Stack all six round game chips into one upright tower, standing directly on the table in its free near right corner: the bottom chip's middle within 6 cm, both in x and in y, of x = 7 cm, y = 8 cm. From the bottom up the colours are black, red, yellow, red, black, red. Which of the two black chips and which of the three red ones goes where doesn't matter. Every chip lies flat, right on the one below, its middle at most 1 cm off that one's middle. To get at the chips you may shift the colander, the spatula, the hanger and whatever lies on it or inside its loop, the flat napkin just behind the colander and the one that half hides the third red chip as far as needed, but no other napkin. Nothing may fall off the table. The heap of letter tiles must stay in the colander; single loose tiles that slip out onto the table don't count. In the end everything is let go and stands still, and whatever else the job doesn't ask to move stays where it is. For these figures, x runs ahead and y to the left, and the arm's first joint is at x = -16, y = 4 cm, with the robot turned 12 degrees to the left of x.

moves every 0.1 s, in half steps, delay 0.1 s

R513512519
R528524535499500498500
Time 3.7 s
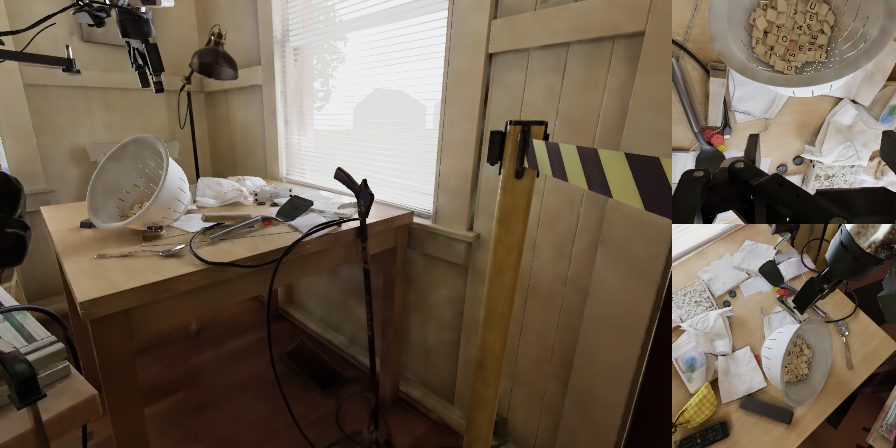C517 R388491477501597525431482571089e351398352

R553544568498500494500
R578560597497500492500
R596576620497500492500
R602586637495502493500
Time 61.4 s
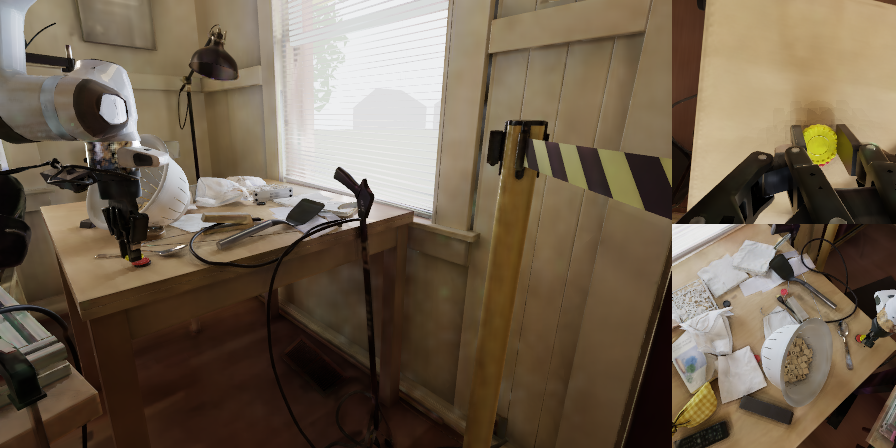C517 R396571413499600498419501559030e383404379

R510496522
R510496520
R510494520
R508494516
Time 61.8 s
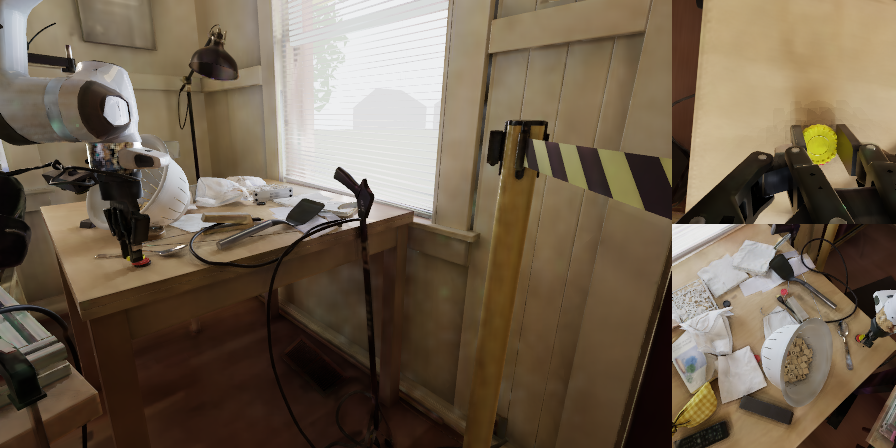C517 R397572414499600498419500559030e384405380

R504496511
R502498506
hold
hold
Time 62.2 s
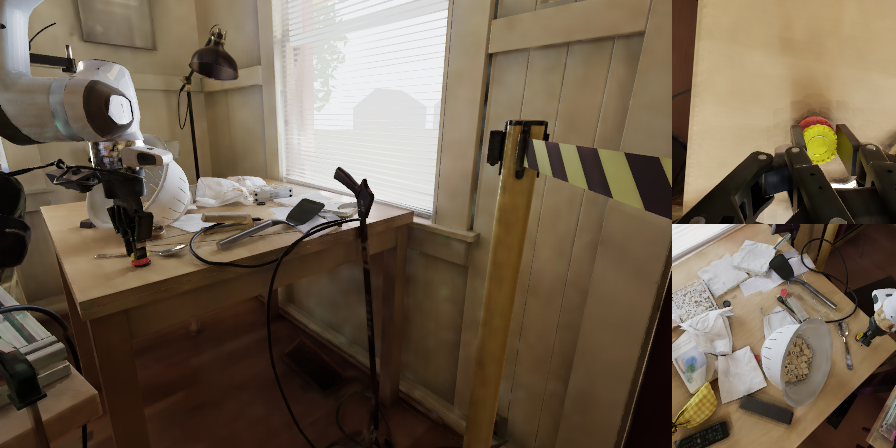C517 R397571416500600500419500559030e384405380

hold
hold
R499502498
R499504496
R499508496
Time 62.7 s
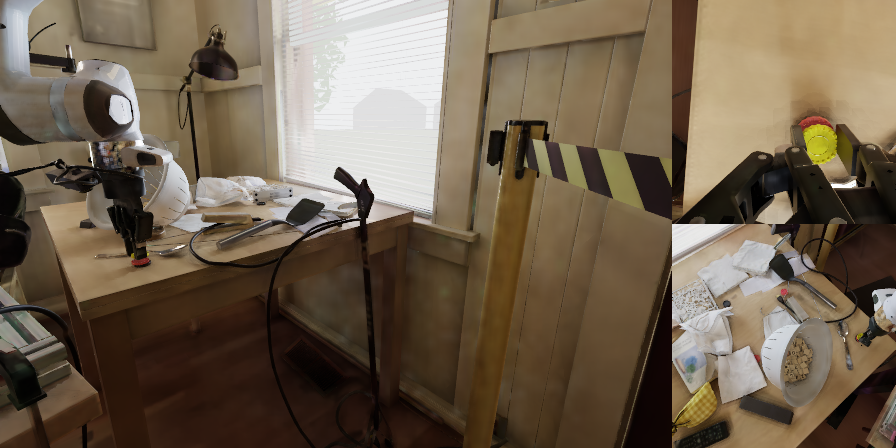C517 R397571416500600500419500559030e384405380

R499510496
R500510500
R501510502
R501508502
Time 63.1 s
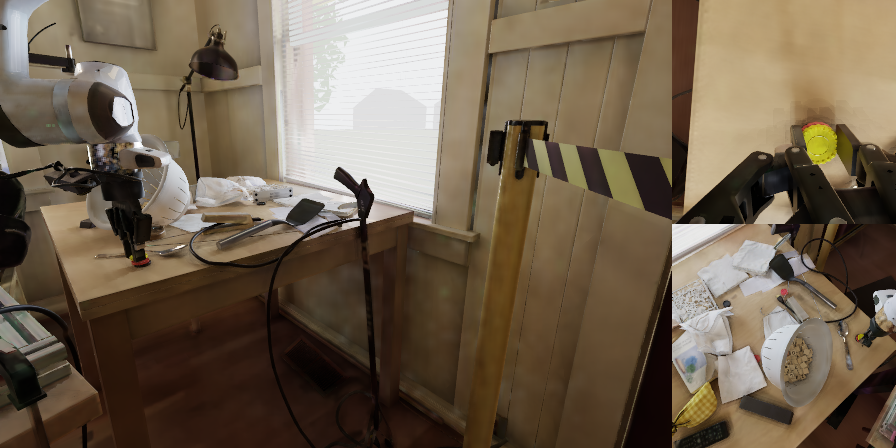C517 R397572415500600500419500559030e384406382

R501508502
R501506502
R501504502e511504500
Re509502497
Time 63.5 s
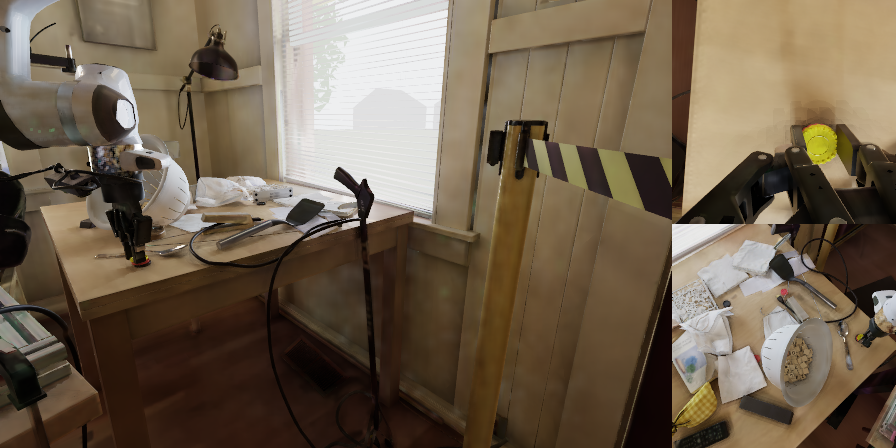C517 R397573415500600500419500559030e385406383

hold
R504502500
hold
hold
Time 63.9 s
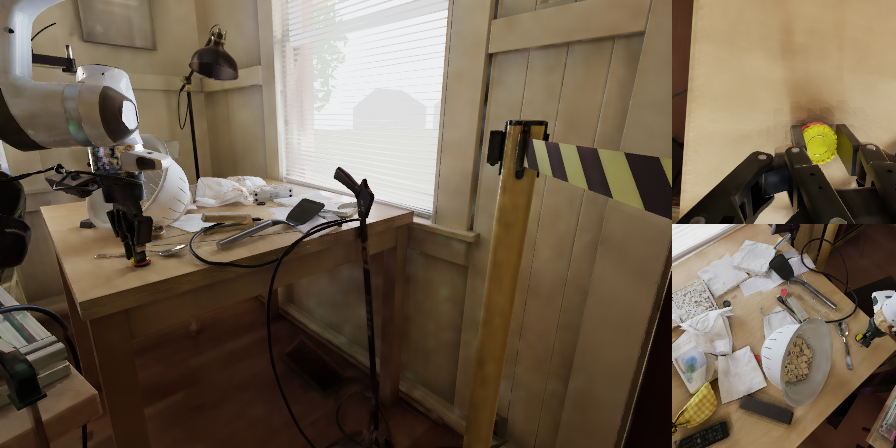C517 R397573416500600500419500559030e386407383

hold
R500500496
R500500496
R500500496
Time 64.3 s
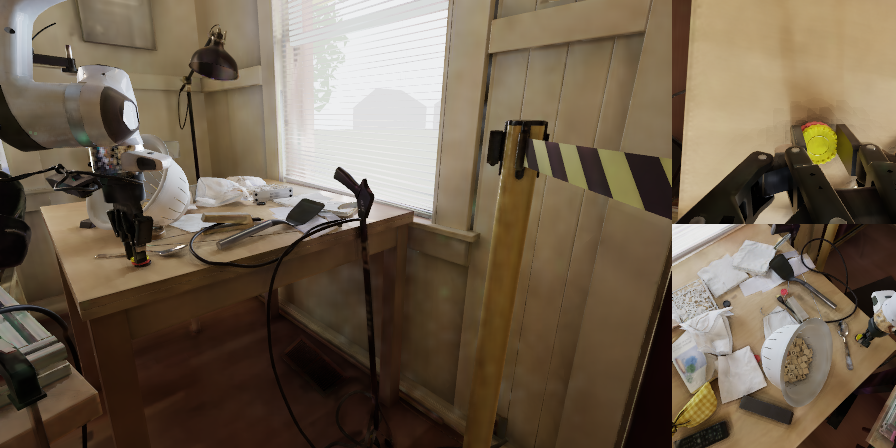C517 R397573416500600501419500559030e386407383

R500500496
R500500496
R500500496
R500500496
R501500497
hold
R501500497498500501524
R501500497498500501524
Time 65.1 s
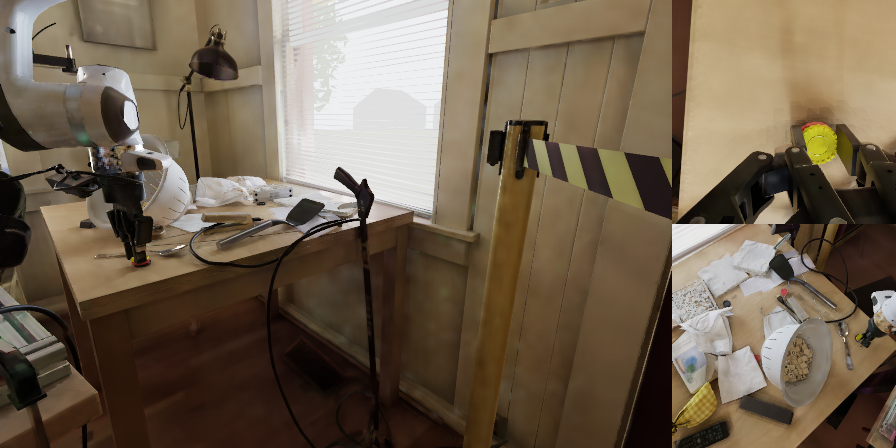C517 R397573416500600500419500559030e386407383

R501500497500500500524
R503498501502500499514
R501496502503498501505
R498496505
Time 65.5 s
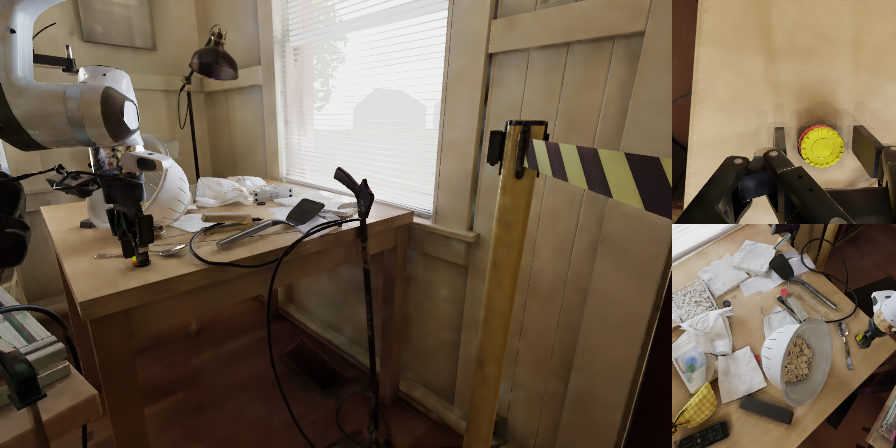C517 R397573415500600499419501559054e386407383

R498496505
R497496503
R498496501
R498496501
